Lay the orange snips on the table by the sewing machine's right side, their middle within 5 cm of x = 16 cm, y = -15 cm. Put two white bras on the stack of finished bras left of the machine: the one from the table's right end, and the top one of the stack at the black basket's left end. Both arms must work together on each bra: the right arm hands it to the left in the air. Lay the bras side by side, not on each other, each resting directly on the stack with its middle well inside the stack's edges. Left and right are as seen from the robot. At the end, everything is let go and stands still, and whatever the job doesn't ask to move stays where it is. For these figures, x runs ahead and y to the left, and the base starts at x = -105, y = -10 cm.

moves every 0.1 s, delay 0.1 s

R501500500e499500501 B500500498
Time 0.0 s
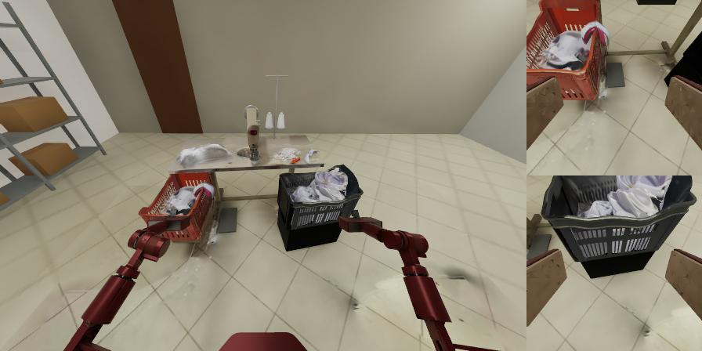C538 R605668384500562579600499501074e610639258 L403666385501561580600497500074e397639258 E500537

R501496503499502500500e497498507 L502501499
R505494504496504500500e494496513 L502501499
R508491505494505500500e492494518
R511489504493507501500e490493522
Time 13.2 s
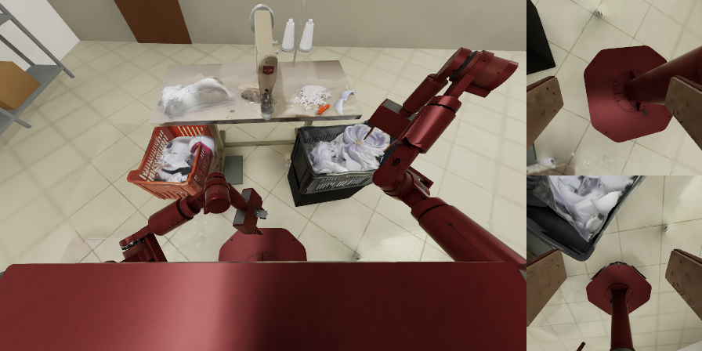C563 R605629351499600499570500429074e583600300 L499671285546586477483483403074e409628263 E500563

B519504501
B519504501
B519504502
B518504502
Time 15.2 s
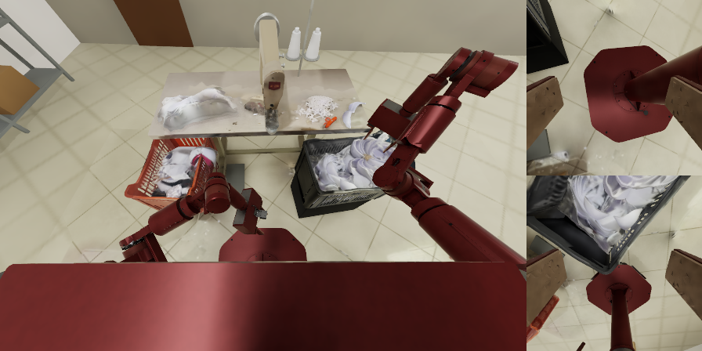C563 R606628349499600499570500428074e584599298 L500670283546586477483483403074e410627261 E500563

B519504501
B519504502
B519504502
B519504501
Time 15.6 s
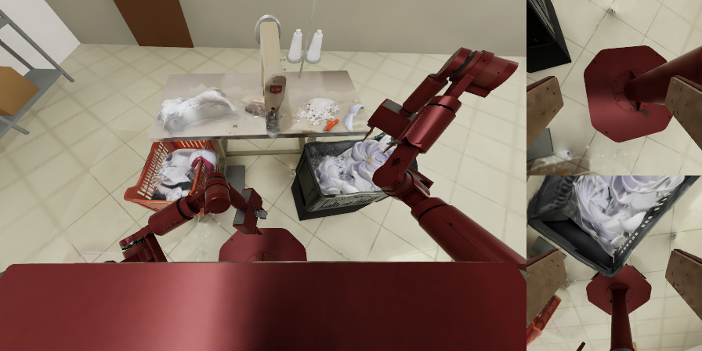C563 R608633351499600499570500428074e585604300 L502675285546586477483483403074e411632263 E500563

B518504501
B518504501
B518504501
B519504501
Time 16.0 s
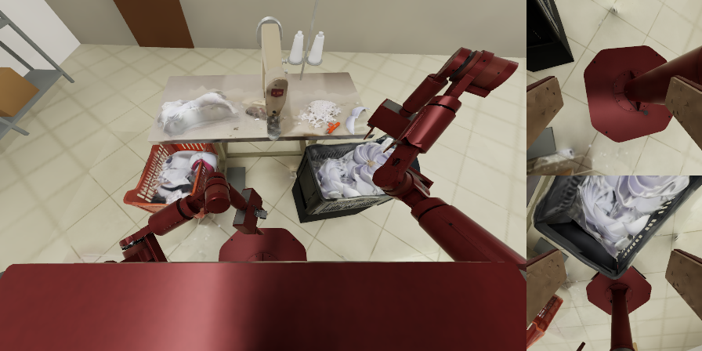C563 R607631348499600499570500429074e585602297 L502673282546586477483483403074e412630259 E500563

B519503502
B519503502
B519504501
B519504501
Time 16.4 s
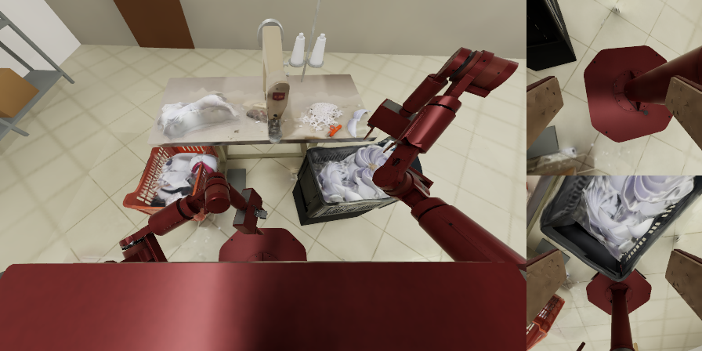C564 R607630348499600499570500428074e585601297 L501672282546586477483483403074e411629260 E500563

B519504501
B519504501
B518504501
B518504501
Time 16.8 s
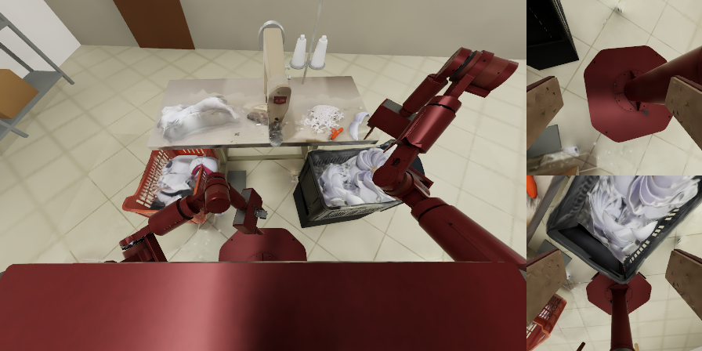C563 R607631349499600499569500428074e585601298 L501672283546586477482483403074e411630262 E500563

B518504501
B519504501
B519504502
B519504502
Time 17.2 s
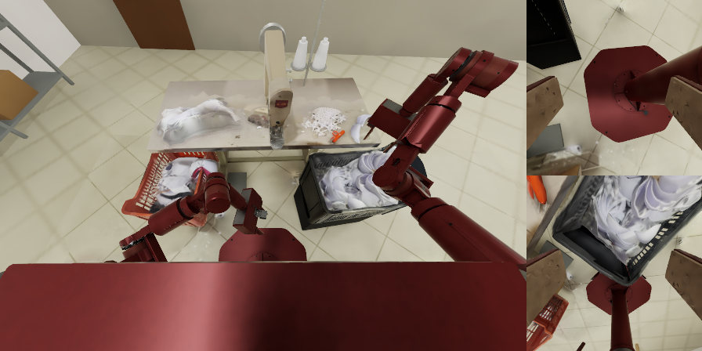C563 R610629353499600499571500429074e588600302 L505671286546586477484483403074e415628262 E500563

B519504501
B519503501
B518503501
B518503501
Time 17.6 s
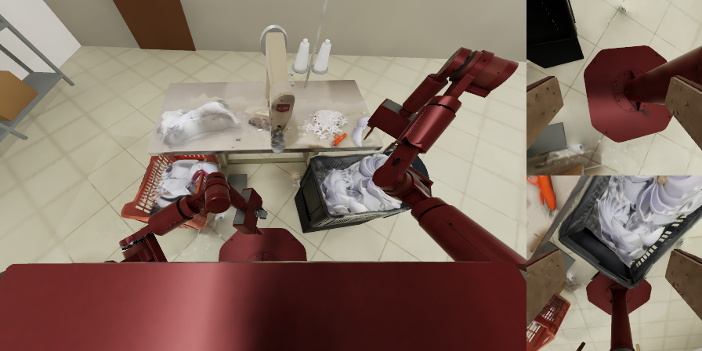C564 R607629346499600499570500428074e584600295 L501671280546586477483483403074e410628259 E500563

B518504501
B519504502
B519504501
B519504501
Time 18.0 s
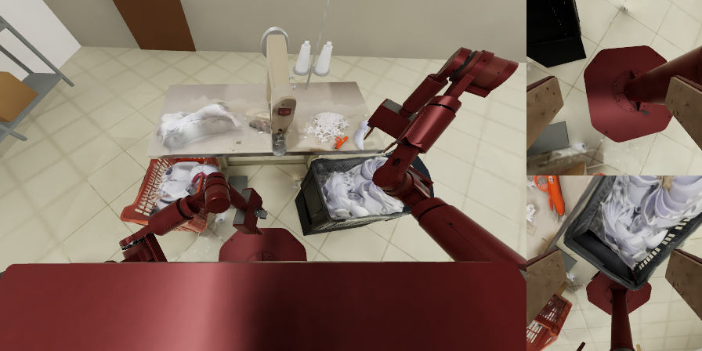C564 R607631347499600499569500428074e585601296 L501673281546586476482483403074e410630260 E500563

B519504501
B519504502
B519504501
B519504501
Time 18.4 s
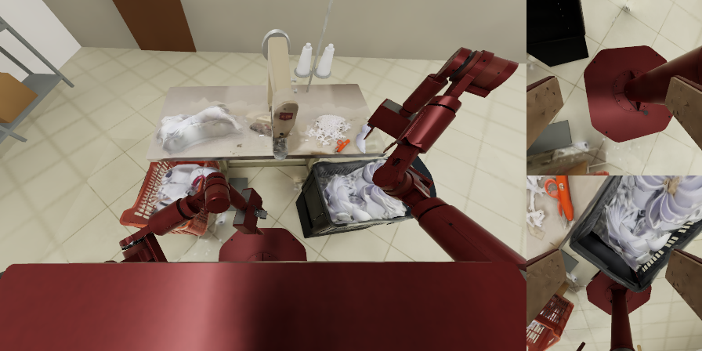C563 R608632349499600499570500429074e586603298 L503674283546586477483483403074e413631261 E500563

B518504501
B518504501
B518504502
B519504502
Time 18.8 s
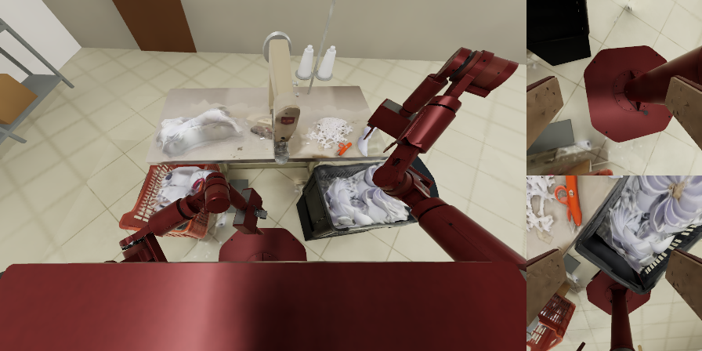C564 R606631346499600499569500427074e583601295 L499673281546586476482483403074e409630261 E500563

B519504501
B519503501
B519503501
B519503501
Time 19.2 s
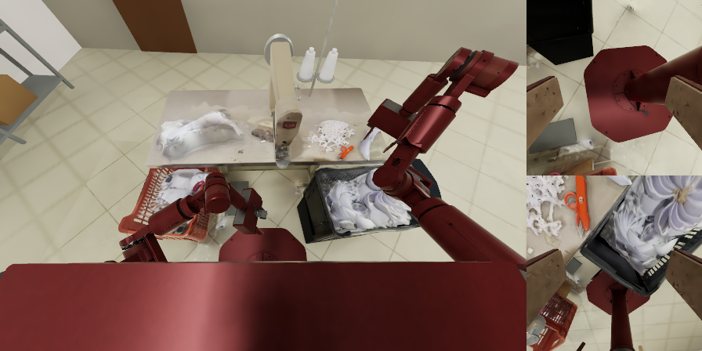C563 R607633351499600499570500429074e584603300 L501675285546586477483483403074e411632263 E500563

B519504501
B519504501
B518504501
B518504501
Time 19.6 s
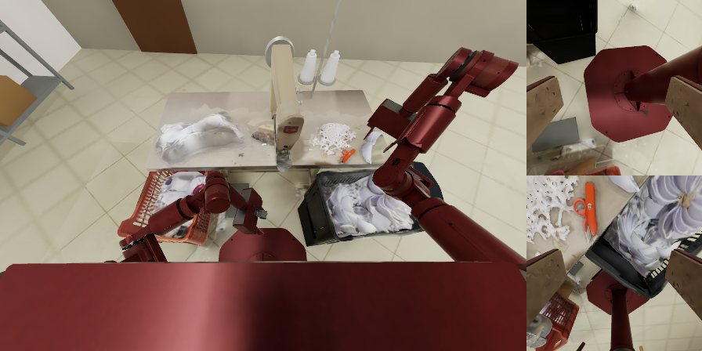C563 R600632353499600499570500429074e578602301 L495673286546586477483483403074e405631263 E500563

B518504502
B519504502
B519504501
B519504501
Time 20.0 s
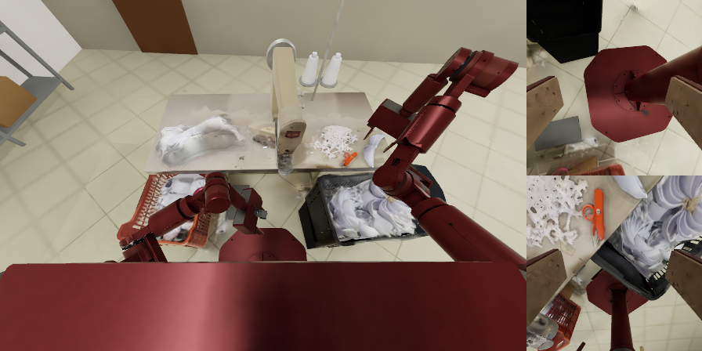C563 R602632345499600499569500428074e579603294 L495674280546586476482483403074e405631258 E500563

B519504501
B519504501
B519504501
B519504501
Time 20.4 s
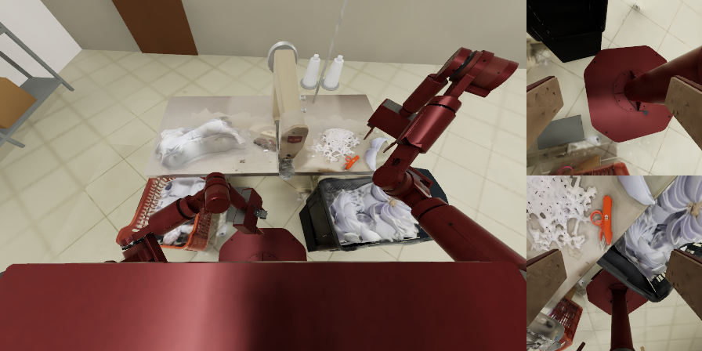C564 R603626349499600499570500428074e581597298 L497668283546586477483483403074e407625261 E500563

B518504501
B513503501
B508502501
hold
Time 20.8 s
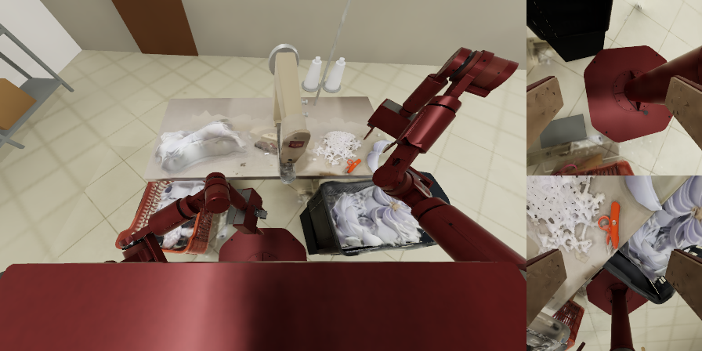C562 R608627350499600499570500428074e585598299 L501669284546586477483483403074e411626262 E500563

hold
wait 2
R502510503500500499500e503505497
R506536512500500497500e512515490
R507565518500501497500e521526483
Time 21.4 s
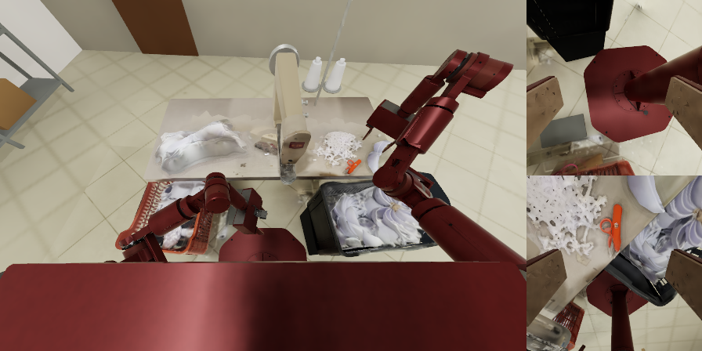C563 R608632353501600500570499428074e587601298 L502670284546586477483483403074e412627262 E500563

R505581513500503500500e525530477
R502578503500505502500e524526477
R500554497499504502500e516517483
R501522497e506506494
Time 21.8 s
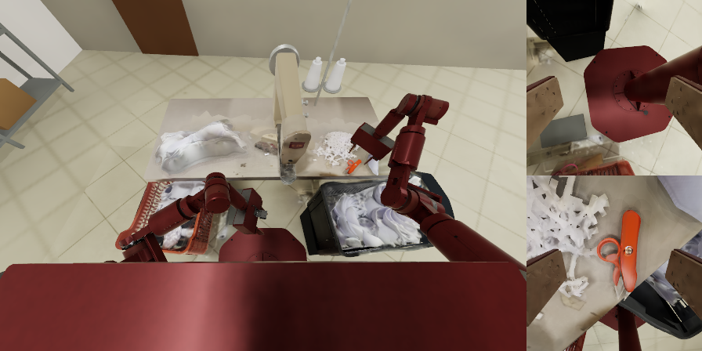C563 R609663357501600499566499425074e596611291 L502670284546586477483483403074e412627262 E500563

R501503499
hold
hold
hold
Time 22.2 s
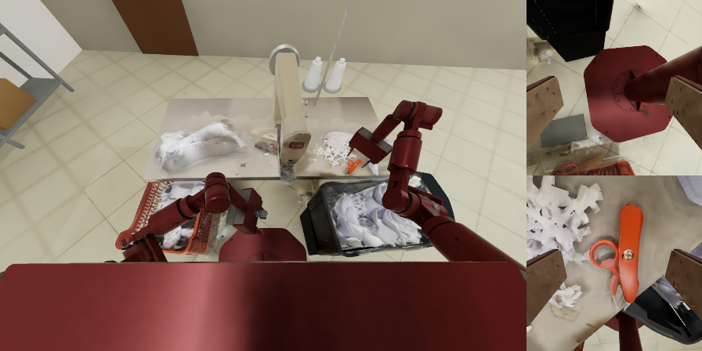C563 R609666356500600499565499424074e597612289 L502670284546586477483483403074e412627262 E500563

R501500501500500501463
R503501501500500501463
R504501501500501500489
R503500501
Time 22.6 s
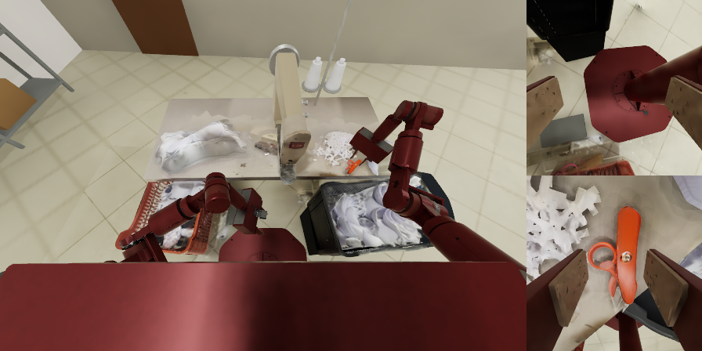C563 R610666356500600499565499424040e598612289 L502670284546586477483483403074e412627262 E500563

R503500501
R503501501
R503501501
R504500501
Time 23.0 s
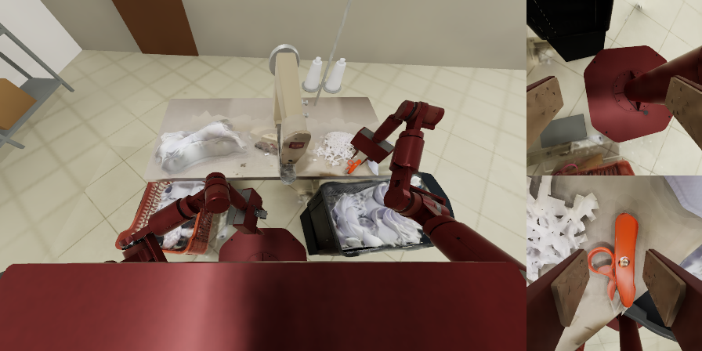C563 R611666357500600499564499424039e598612290 L502670284546586477483483403074e412627262 E500563

R504500501
R504501501
R504501501
R503500501
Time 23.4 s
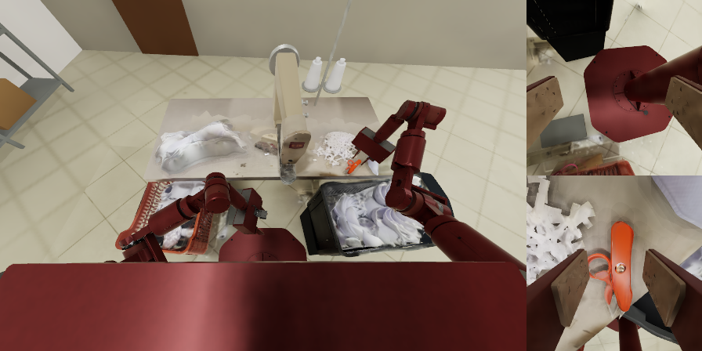C563 R613667357500600499564499423039e599611290 L502670284546586477483483403074e412627262 E500563

R503500501
R503501501
R504501501
R504501501
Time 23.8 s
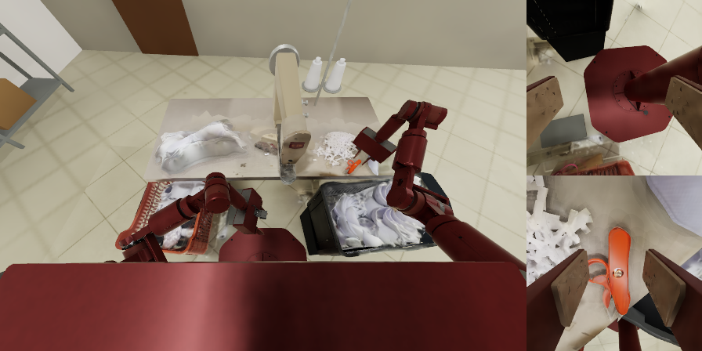C563 R614667357500600499564499423039e600611290 L502670284546586477483483403074e412627262 E500563

R503500501
R503501501
R504501501
R503501501
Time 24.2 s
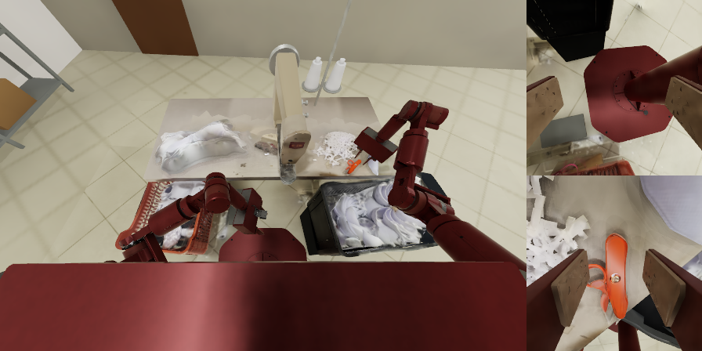C563 R616667358500600499564499423039e601611290 L502670284546586477483483403074e412627262 E500563

R503502501
R503502501
R503501500
R502500500
